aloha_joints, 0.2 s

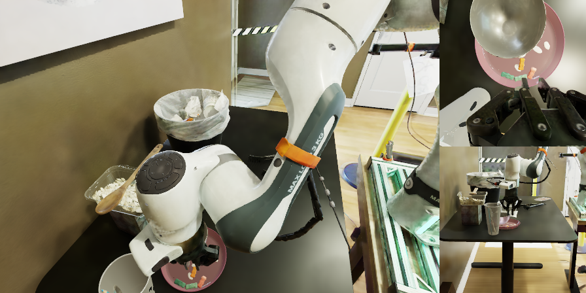R joints 19 38 18 -106 -27 139 -54, 522 354 100, 4 -9 -99, -95 -30 -1, 23. Camera 345 556 642, 33 -73 -60, -92 -38 -4
[0.326, 0.671, 0.315, -1.845, -0.470, 2.420, -0.942, 0.26]

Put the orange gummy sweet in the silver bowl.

[0.362, 0.720, 0.298, -1.783, -0.484, 2.381, -0.923, 0.26]
